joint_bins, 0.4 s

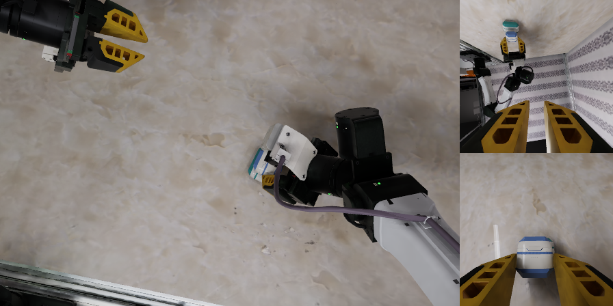R joints 23 102 51 -9 -36 -43, 314 -71 51, 15 69 -71, 97 -24 -2, 44. L joints -3 108 101 -69 63 -96, 383 137 263, 8 -89 -45, 99 2 15, 15. Camera 154 -24 769, 23 4 -97, 19 -98 0

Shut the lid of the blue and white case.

128 128 128 128 128 128 0 128 128 128 128 128 128 40
